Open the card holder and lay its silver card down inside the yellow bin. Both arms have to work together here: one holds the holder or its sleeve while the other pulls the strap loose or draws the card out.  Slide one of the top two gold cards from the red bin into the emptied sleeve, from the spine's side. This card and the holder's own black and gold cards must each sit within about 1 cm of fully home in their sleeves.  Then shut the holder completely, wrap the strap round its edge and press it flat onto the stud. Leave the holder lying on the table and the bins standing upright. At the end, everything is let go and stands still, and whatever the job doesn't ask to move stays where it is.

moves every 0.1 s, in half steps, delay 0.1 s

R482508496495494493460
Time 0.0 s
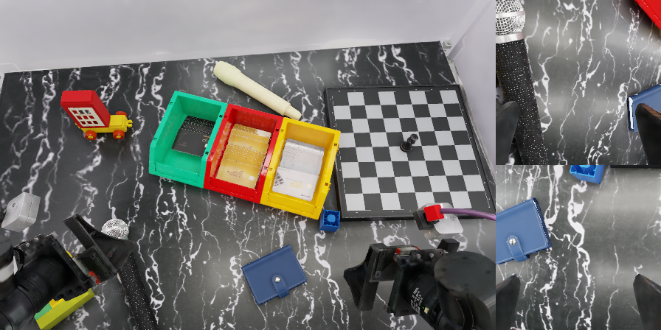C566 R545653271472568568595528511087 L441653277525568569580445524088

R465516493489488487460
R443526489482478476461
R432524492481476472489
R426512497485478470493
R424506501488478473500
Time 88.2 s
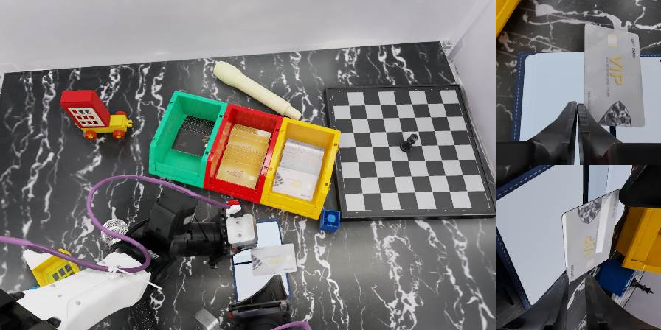C566 R509685269486557581494418557014 L502681286590543511514497401000

R498498504506496497500 L508514497
R498498504 L507512495
R498496504 L507510495
R498498504 L507506495
R500498502 L507506495
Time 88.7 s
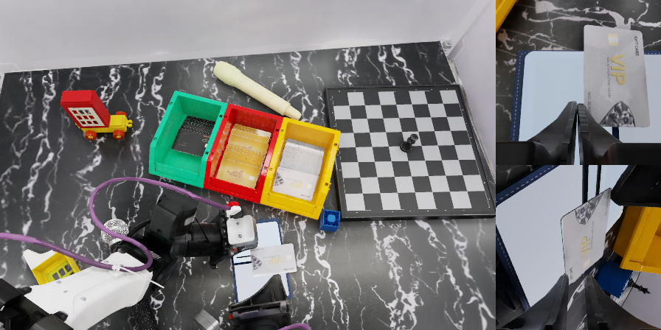C566 R509685269485555582493417555014 L502682286590542511514497401000

L507506493
L505506494
L502506496
L500506498
L498506498
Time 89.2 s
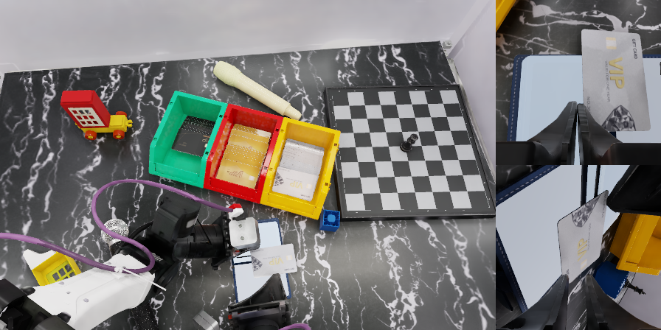C566 R509685270485555582491416554014 L503682286590542511514498401000

L498506498
L498506498
L498506498
L498506498
L498506498
L498506498
L498506498
L498492500502500500500
L500480502504500498500
R500500498 L500472502506500499500
L502466504508500497500
R500502498 L502466504508500497500
L502466504508500497500
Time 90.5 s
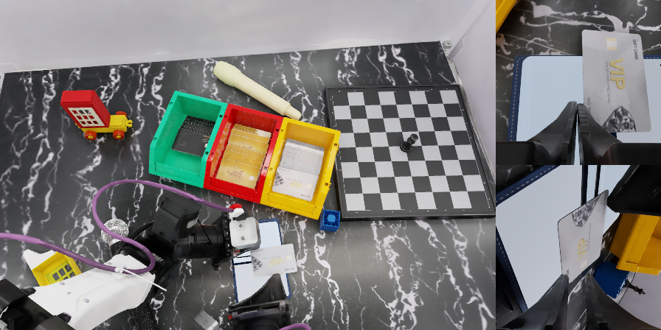C566 R509685269485555582491416554014 L503682286590542512514498401000

L502470496504502496500
R500502496 L501472490502502498500
R500502496 L501474484500502500500
L502478480498502502500
R502502498 L502478482
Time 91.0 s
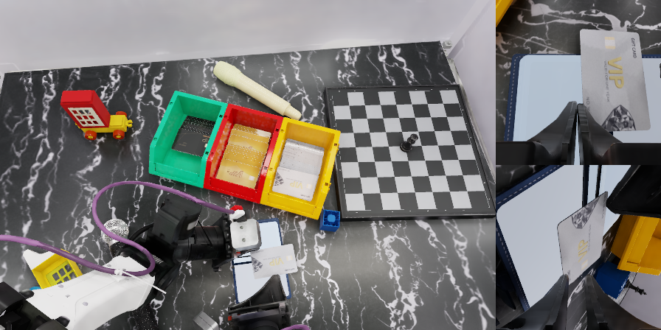C566 R509685269484555582492416554014 L503682285589543512514498401000

R504502500 L501476490
R504502498 L501476494
R502504498 L500476496
R502504498 L500482496
L500486496
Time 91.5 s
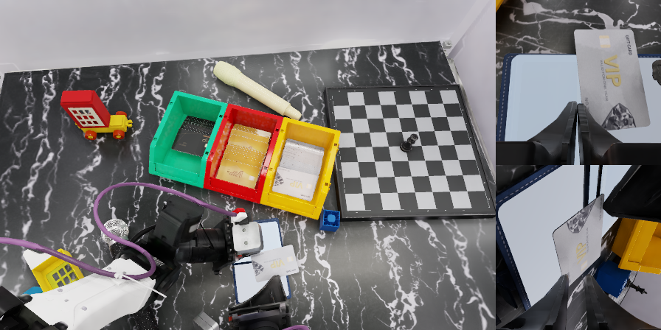C566 R509685269485555582492416554014 L503682284589544511514497401000

L500492496
L500496498
R500502498 L500500498
L502506498
L502510498
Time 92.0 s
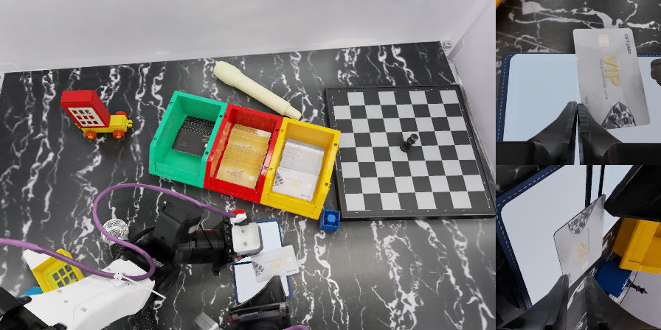C566 R509685269485555582491416554014 L503683283589544512514498401000

R502502498 L502514498
L502514498
L500514498
L498514498
L498514498
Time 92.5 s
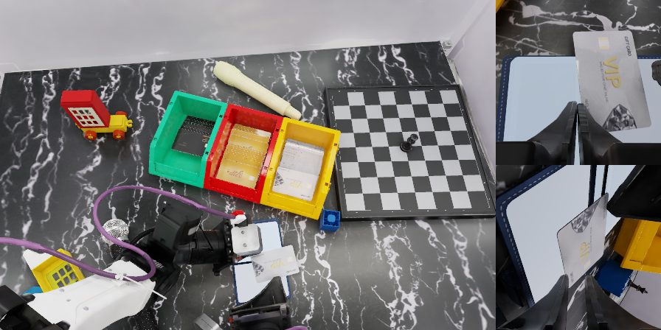C566 R509686268485555582491416554014 L503683284590543512514498401000

L498514498
L498514498
L498514498
L496514498
L494514497
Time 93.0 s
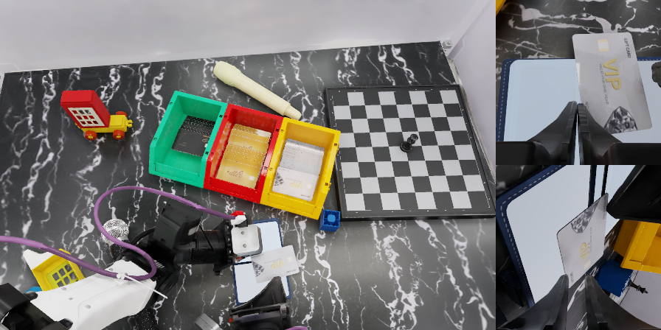C566 R509686268485555582491416554014 L504683284590541511513499401000

L494512497
L494512497
L494512497
L494512495
L496490504500498500500
L497470510506498497500
L499456512509498495500
L501444512513498493500
L503444512511500493500
L503446512513500493500
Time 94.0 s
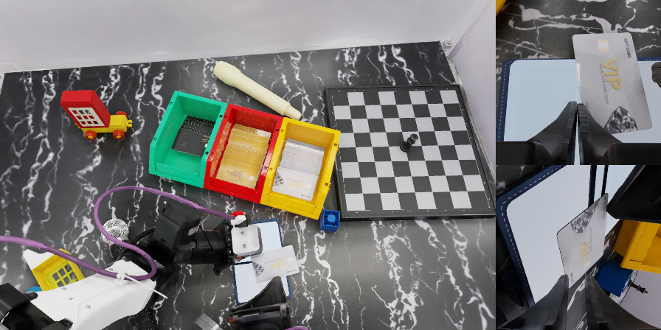C566 R509686268485555582491416554014 L504682284590542511513499401000

L515450511511500493500
L527452509509500495500
L537452508507500495500
L546454506502500496500
L548456504500500496500
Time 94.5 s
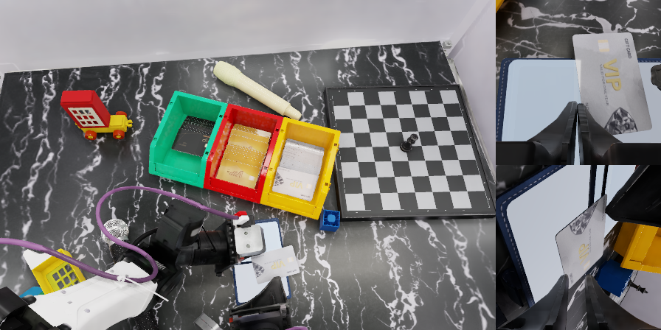C566 R509686268485555582491416554014 L505683283589544512514498401000

L545458508500500496500
L541454516505500492500
L534448521509500489500
L528446523511500487500
L526450523511502487500
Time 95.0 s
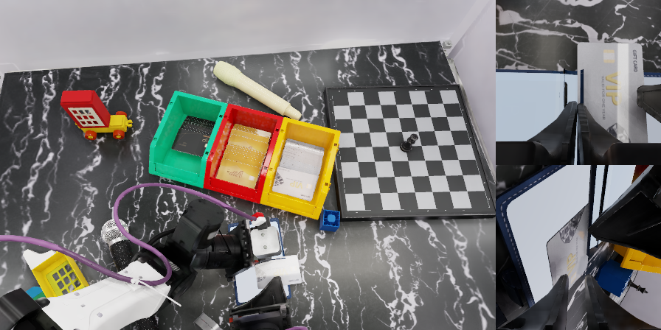C566 R509686268485555582491416554014 L508684281587549510515493401000

L526452525513502487500
L526456525513502485500
L524460522513502485500
L524464522513504485500
L522468520513504487500
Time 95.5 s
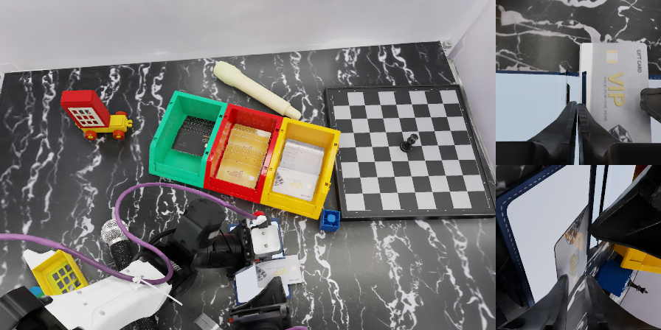C566 R509686268485555582491416554014 L509685281587548510516493401000

L520468518513504487500
L518468518511502489500
L518468520511502489500
L516468518511502491500
L516468520511502491500
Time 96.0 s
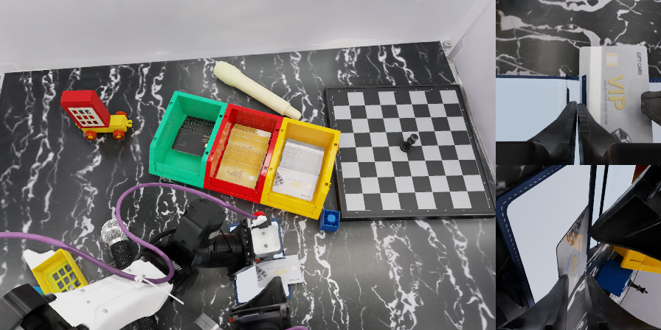C566 R509686268485555582491416554014 L510685281588547510515493401000

L516468518511502491500
L516468518511502491500
L516468518511500491500
L515470515511500491500
L513472513511500493500
L509476511509500495500
L505480507504500496500
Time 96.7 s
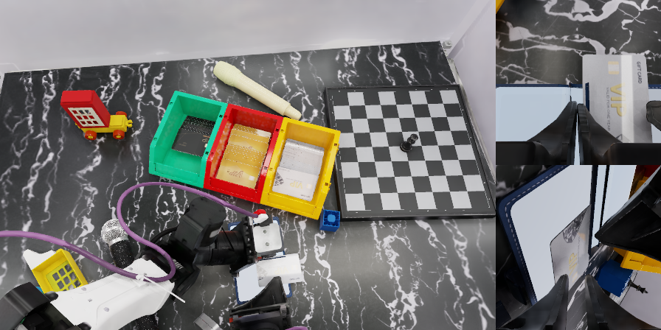C566 R509686268485555582491416554014 L511683283589545511515496401000

L502486502
L500492498
L500492498
L500492496
L500492498
L500494498
L500494498
L500498496
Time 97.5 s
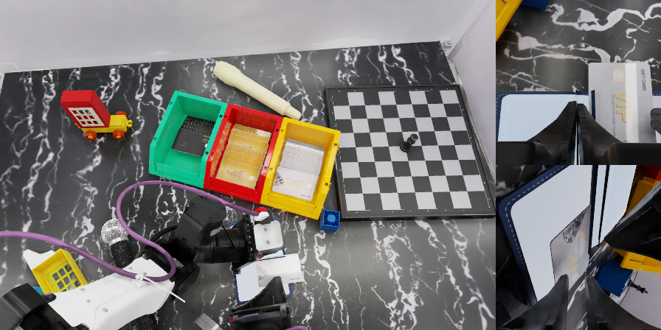C566 R509686268485555582491416554014 L512681284589544512515497401000

hold
L498502496
L498502496
L498502496
L498504496
L498504496
L498504496
L498502498
L500502498
R504484500490500499500 L502478500504502496500
R510470501480500498500 L504452504511502491500
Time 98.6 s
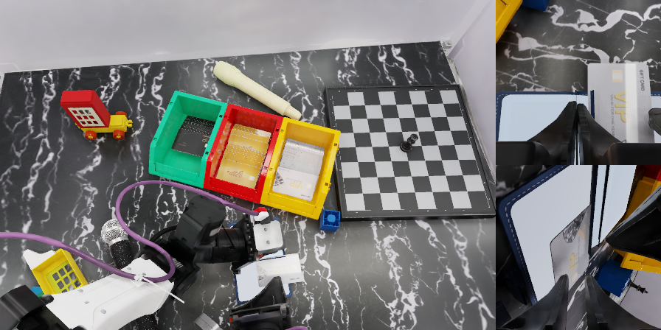C566 R510686268485555582491416554014 L512681284589544512515497401000

R514464505466502497500 L487452513509502493500
R507460507454500500500 L468460521507502495500
R501472510448502501500 L439482530498502502500
R504488504444498497500 L418496541495500506500
R504500496452494494500 L426500535495502506500
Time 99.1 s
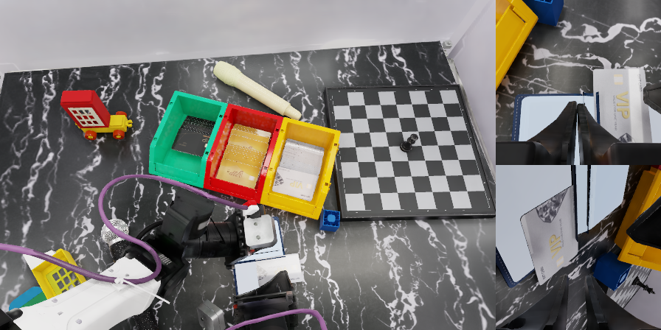C566 R512680270488568572492427568014 L508674286591540513514499401000

R505502494452492494500 L427496531498504504500
R501496494454492498500 L427494527500508504500
R496490498458492500500 L433496524500508502500
R494488499456494502500 L425498529500506502500
R494490497456492502500 L429500524502506500500
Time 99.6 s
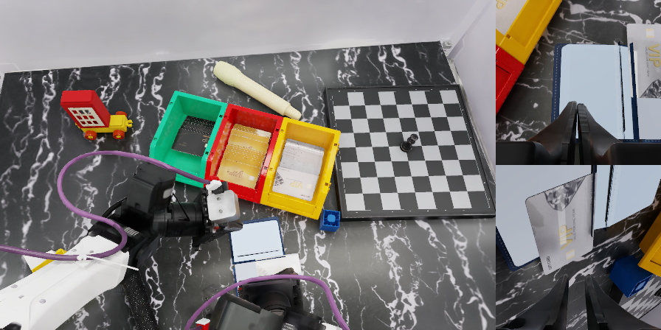C566 R515681271492584554490445583014 L493673294589543513516496401000

R494490497458492500500 L438500518502508500500
R496494498456492500500 L444502517502506500500
R499500494456492498500 L455504512500508500500
R501504494456492498500 L461508508500508500500
R499502492466492499500 L471510505498506500500
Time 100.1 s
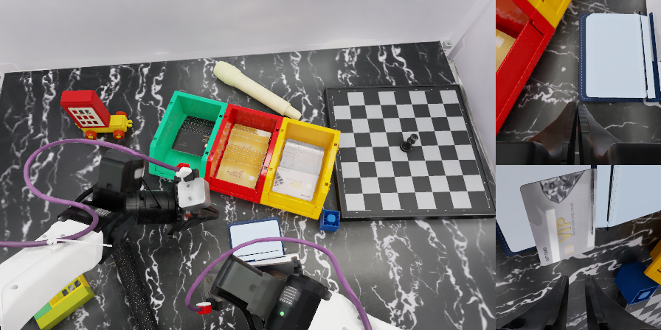C566 R516679272493593537491463592014 L483671298589543513516498401000

R499504492460492498500 L482516500496506500500
R498506496454492500500 L490518497496504500500
R496504498458494500500 L494518497496504500500
R498508496462494500500 L494518499
R497510488464492501500 L494518499
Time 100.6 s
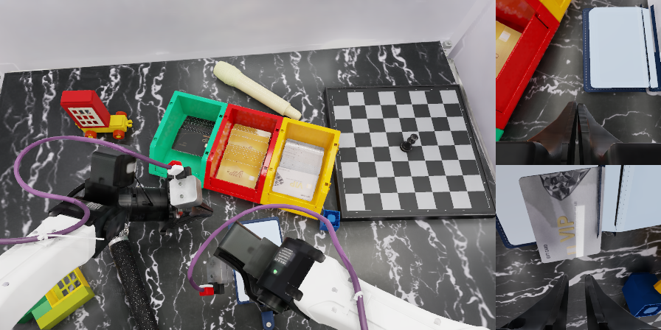C566 R517681274496598519491481598014 L481670299590543512514499401000

R495512489464492503500 L494518499
R495514493464494503500 L494514499
R497508494471496505500 L498506500
R493500491477496506500
R491494489483496506500
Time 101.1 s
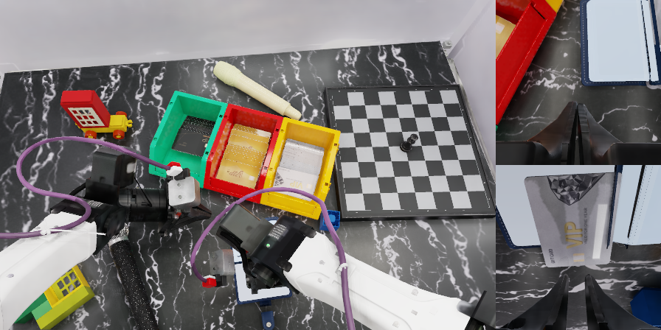C566 R518684274499600505490495599014 L480673299590543511513497401000

R489492493487496507500
R488494495487496507500
R488494495489496507500
R490494497489496507500
R494498495494498503500
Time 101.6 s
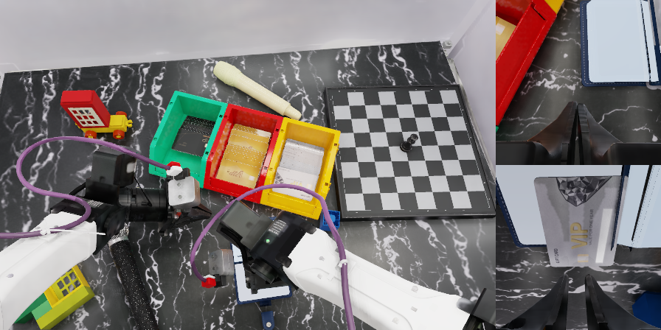C566 R517683273497600501488498599014 L480673299590543510513497401000

R498500496
hold
hold
hold
hold
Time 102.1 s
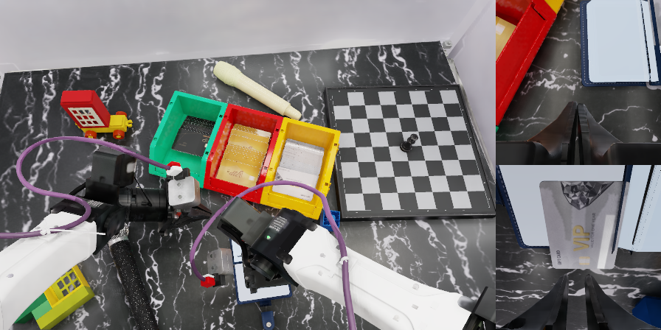C566 R517683273495600499488501599014 L480673299590543510513497401000

R502504502500500500540
R504506504500500500540
R503508506500498500540
R505510507500498500516
R507512507500498500512
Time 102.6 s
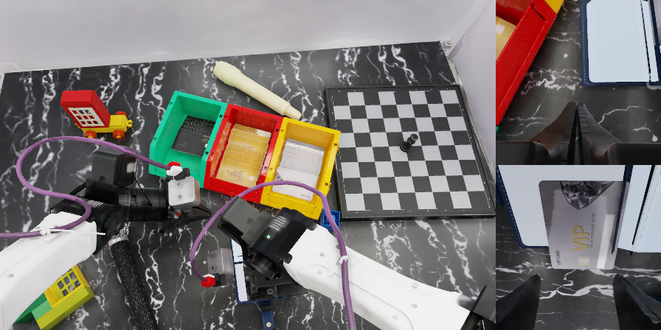C566 R517683273496600498487501599060 L480673299590543510513497401000

R507514507
R505512507
R504512504
R504510500
R504510500
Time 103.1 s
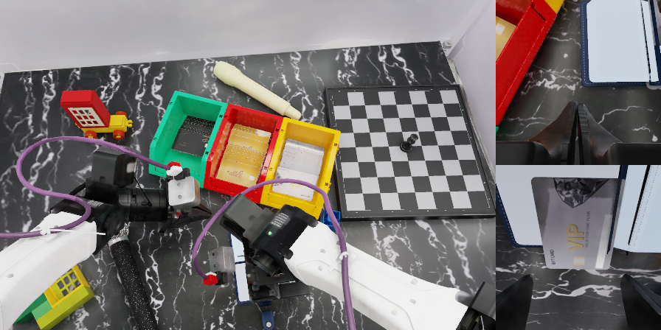C566 R518683274496600498486501599068 L480673299590543510513497401000

R504514500
R504518500
R504520498
R506524497
R506524497
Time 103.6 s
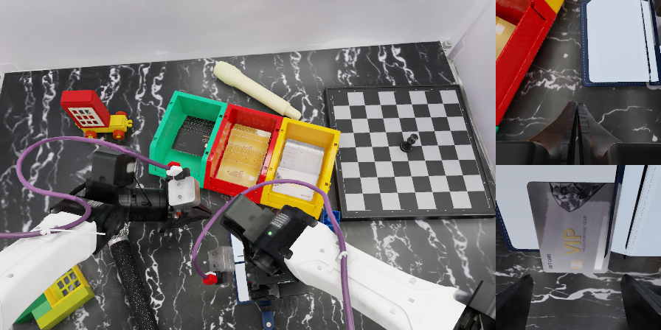C566 R517684274495600499486500599068 L480673299590543510513497401000

R506524497
R504522496
R504522496
R506520497
R506516497
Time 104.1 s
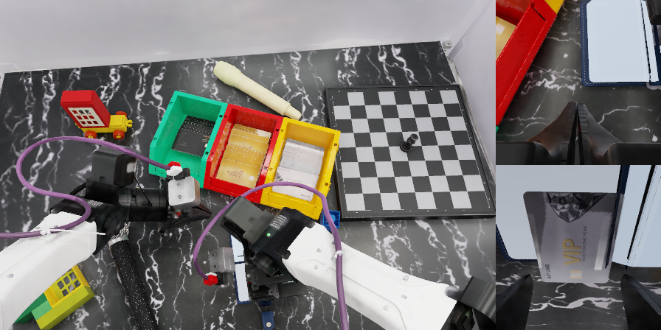C566 R517687274495600499486500599068 L480673299590543510513497401000

R507512495
R506510497
R507510495
R507510495
R506508497
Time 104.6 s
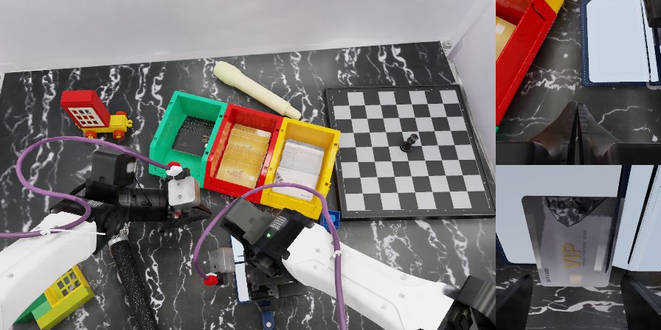C566 R517688274495600499486501599068 L480673299590543510513497401000

R504504498
hold
hold
hold
hold
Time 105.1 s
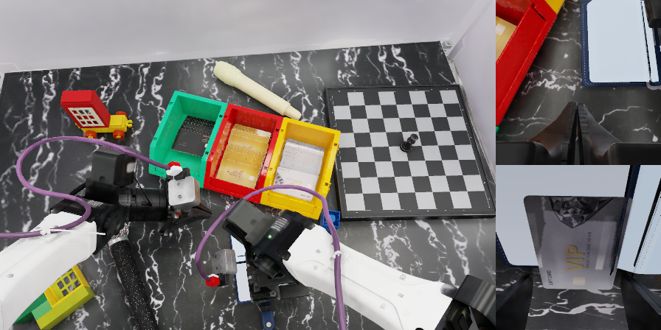C566 R518689274495600498486501599068 L480673299590543511513497401000

hold
R500500500500500500495
R500502500500500500495
R500502500500500500490
R500502500500500500490
R500502500500500500490
R500502500500500498490
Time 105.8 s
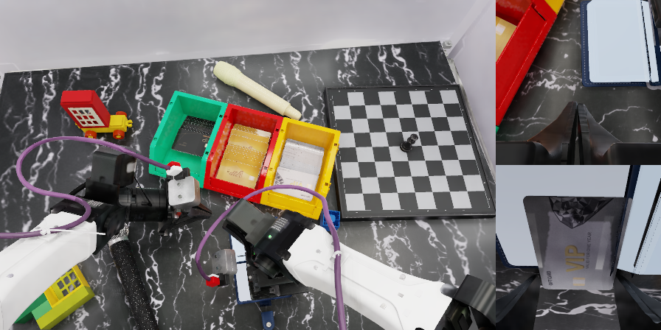C566 R518689274495600499486501599056 L480673299590543511513497401000

R500502500500500498490
R500500500500500500491
R500500500500500500495
R500500500500500500495
R500498496500500500493
